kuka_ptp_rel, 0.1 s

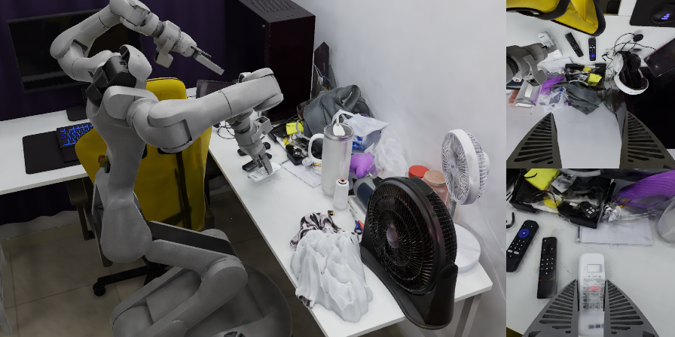R joints 31 4 -126 -99 160 7 -50, 467 159 56, 41 15 -90, 31 -95 -1, 46. L joints 133 59 -110 -149 12 -57 -71, 345 338 419, 78 1 -63, -1 100 0, 118. Camera -242 -1443 1252, 32 76 -56, 92 -38 0

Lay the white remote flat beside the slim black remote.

R: PTP_REL {A1 -1.03, A2 0.92, A3 -0.65, A4 1.28, A5 -0.61, A6 0.31, A7 0.38}
R: GRIP(0.8)
L: GRIP(118.3)
